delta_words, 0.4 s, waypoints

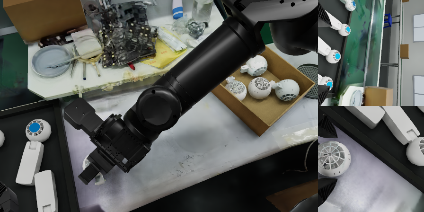R -157 700 215, -41 91 4, 56 22 80, 69. L -334 500 109, -52 27 81, 85 2 53, 94. Camera 730, 0 88 48, 100 0 0

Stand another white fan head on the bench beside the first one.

R right 15 up 42 cw 1 close 1
